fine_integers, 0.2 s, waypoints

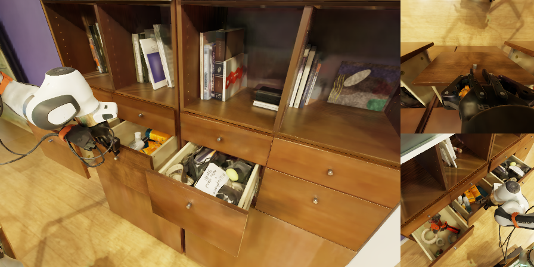R 445 17 -156, 26 3 -97, -7 100 1, 34. Camera 101 -595 320, 72 44 -53, 53 -85 2
44507,1744,-15621,-1045,28795,243,3402

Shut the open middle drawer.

51430,1842,-15231,-913,27937,135,3375
